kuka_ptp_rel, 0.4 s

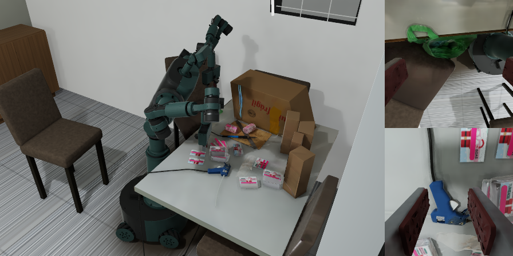R joints 51 71 140 122 -88 51 -81, 389 -230 151, 0 1 -100, 7 100 1, 30. L joints -85 50 10 -149 -136 70 -70, 349 308 219, 2 -2 -100, -45 -89 1, 78. Base. Head -8 63. Camera 579 -1672 1271, -15 81 -56, 98 18 0

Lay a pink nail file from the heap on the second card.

R: PTP_REL {A1 -2.17, A2 -3.85, A3 -6.99, A4 1.79, A5 -8.18, A6 -4.32, A7 0.67}
R: GRIP(30.3)
L: GRIP(78.0)
SET_base({forward 0.0, left 0.0, turn_left -0.06})
